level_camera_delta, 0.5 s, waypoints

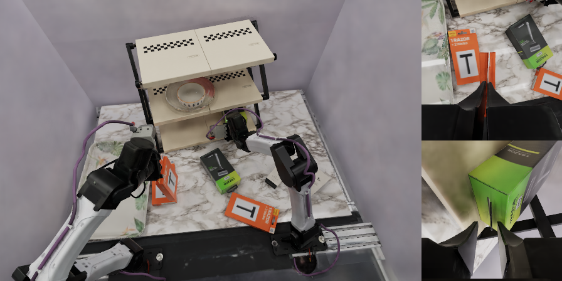R 118 896 680, -10 61 78, -9 -79 60, 25. L -182 668 350, 13 65 75, 99 -15 -4, 2. Camera 962, -2 83 55, 100 2 0

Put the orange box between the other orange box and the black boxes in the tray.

R512463453498500499501 L450497561499455496498
